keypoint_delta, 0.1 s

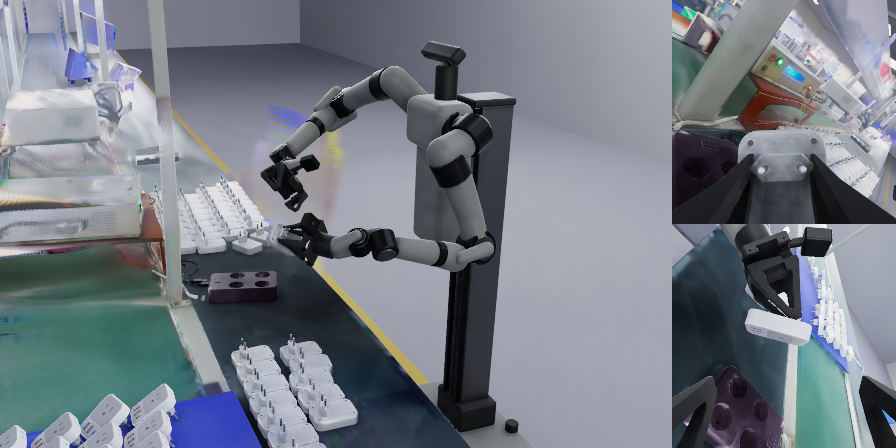R -131 586 1814, 15 25 -96, -53 -80 -29, 89. L -126 632 1651, -91 -8 40, 37 -62 70, 34. Camera 819, 0 34 94, 100 0 0

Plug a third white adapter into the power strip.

R500500500502504501498496499 L496508528501483481521442533
